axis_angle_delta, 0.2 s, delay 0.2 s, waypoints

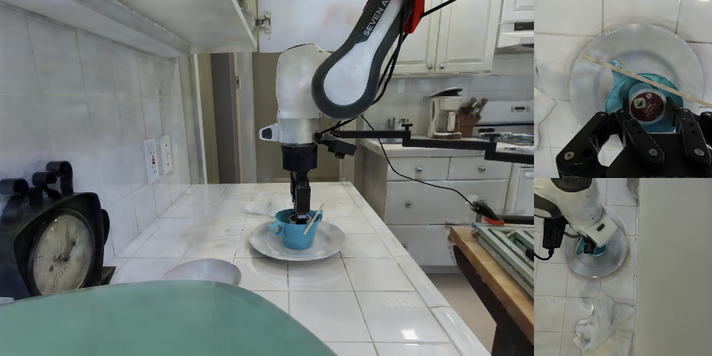R 504 -38 66, -1 0 -100, -22 98 0, 50. Camera 436 578 322, 21 -94 -25, -98 -21 -3

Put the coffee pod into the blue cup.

position: 0.7 -0.3 -0.7; rotation: -0.48 -0.57 -0.67 0.8; gripper: 1.0
